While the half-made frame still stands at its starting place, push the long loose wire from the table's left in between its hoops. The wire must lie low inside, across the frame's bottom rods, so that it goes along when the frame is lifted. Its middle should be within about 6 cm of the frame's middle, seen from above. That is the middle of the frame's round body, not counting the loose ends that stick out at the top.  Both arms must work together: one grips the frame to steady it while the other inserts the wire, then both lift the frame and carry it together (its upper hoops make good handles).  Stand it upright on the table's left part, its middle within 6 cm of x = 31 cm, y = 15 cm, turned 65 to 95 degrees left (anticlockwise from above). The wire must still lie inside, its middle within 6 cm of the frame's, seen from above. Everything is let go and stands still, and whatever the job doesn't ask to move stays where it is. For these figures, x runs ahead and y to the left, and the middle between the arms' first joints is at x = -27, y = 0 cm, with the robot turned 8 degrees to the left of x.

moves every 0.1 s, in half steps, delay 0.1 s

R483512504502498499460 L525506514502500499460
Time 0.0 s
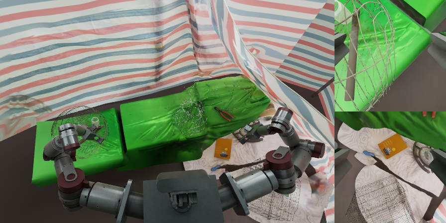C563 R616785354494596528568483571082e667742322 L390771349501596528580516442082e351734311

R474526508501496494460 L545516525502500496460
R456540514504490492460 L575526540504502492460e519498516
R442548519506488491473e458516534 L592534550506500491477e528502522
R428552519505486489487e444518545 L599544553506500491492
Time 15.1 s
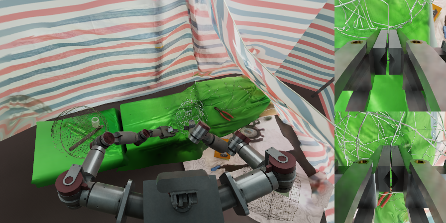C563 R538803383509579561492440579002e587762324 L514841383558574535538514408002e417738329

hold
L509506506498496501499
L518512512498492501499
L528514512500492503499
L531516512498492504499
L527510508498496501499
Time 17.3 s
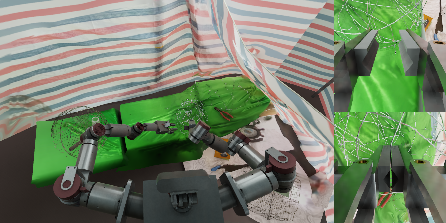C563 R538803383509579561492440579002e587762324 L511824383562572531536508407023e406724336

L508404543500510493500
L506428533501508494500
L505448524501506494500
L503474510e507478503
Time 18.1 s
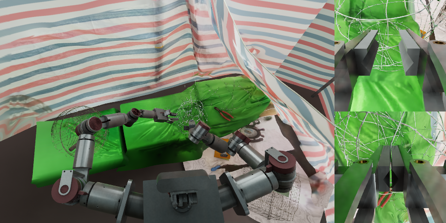C563 R538803383509579561492440579002e587762324 L513802393570567525528506404024e407710338

L511512505
L521524509
L529532506
L531534505
L527528503
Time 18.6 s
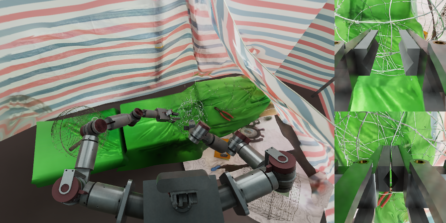C563 R538803383509579561492440579002e587762324 L517806396570567525529507404024e412714337

L521522502498500501500
L512512499498500501477
Re497504492 L505504497501500502477
Re497504492 L502502499500500500488
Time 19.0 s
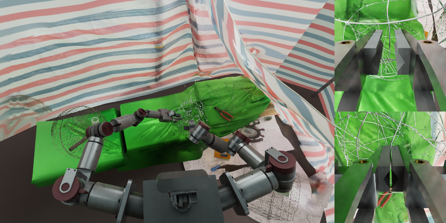C563 R538803383509579561492440579002e587762324 L521810397569568525529506404008e418718336

hold
hold
hold
hold
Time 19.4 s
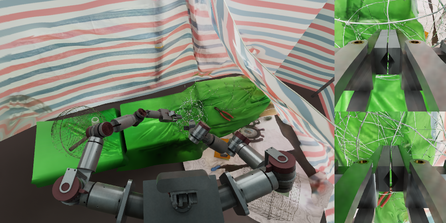C563 R538803383509579561492440579002e586762323 L521810397569567525529506404001e418718336

R498488501 L497486500
R494474502 L494474502
R491458504 L491458504
R489446505 L489446505
R489452505 L490452507
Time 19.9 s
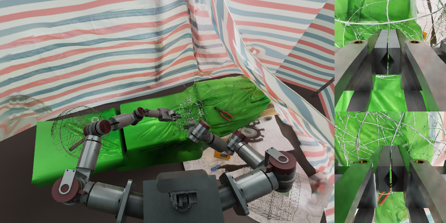C563 R537797383509579560491440580002e584760325 L519804396569568525529505404001e416713337

R491462504 L493460507
R494480502e485496493 L495480503
R498494501e492504489 L500492503
hold
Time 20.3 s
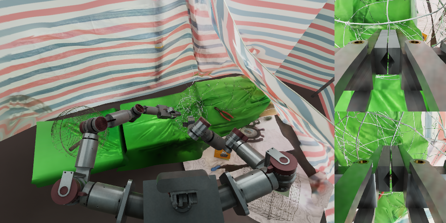C563 R536791384509579561492440579002e580756326 L518798397569567525529506404001e414707338

hold
hold
hold
R494498499500492500499 L489498495503492500500
R487496499502484499499 L480496489503484500500
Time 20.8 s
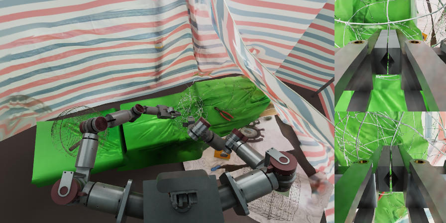C563 R536791383508579561491440579002e581757325 L518798397569568526530506405001e412707338

R481496501504474499499 L468492483503474498500
R476494505504466499499 L458490486506464498500
R473498507506460498499 L457494477503460498500
R472500512506458498499e545522498 L457498477505458497500
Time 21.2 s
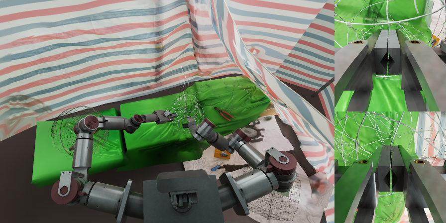C563 R531789384495577563474438574002e586759326 L511797394562566542550509414001e403707338

R473504517506456498499e548522498 L459504477506456498500
R474508516504458499499 L457510481506456498500
R475510520504458499499 L466510480506458498500
R470508524506458498499 L469510480506456498500
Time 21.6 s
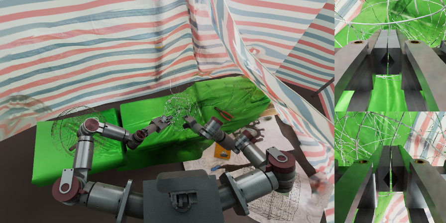C563 R524790387475574562450435558002e596763327 L502797390546563563576510435001e403715337

R470508526506458498499 L471512479506456498500e563554482
R466510524506456498499 L472512478504458499500e567556477
R464508525504456499499 L475514479504458499500
R461506525504456499499 L476514480506456498500
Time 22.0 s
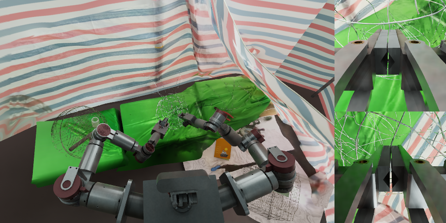C563 R516792392457572554433434535002e606762331 L494799388522559578593511465001e416724334

R463508524504460499499 L476514480506458498500
R459506522504462499499 L481514479504462499500
R461508521504466499499e491488511 L484516484504466499500
R462510519504468499499e481490508 L485518486504468499500
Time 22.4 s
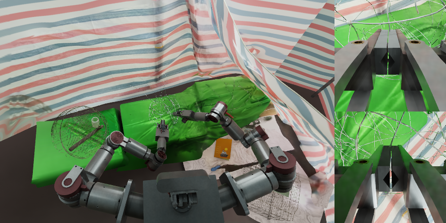C563 R508793396443571541425434509002e610759335 L488802386497555583599511496001e431732326

R466520511500474500499 L489526488502474499500
R473526510500480500499 L493532490502480499500
R483528507501490502499 L498532494502488499500e523530467
R491526504500496503499 L502530496e511528475
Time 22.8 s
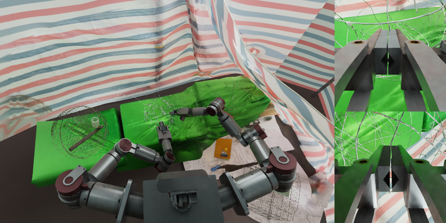C563 R502798399437571532424435494002e607757336 L485807385483553583598509515001e440737319

R497520500 L500524497
R499512498e488510486 L502514499
R499506498e487508489 L502508499
R497504495 L500504497
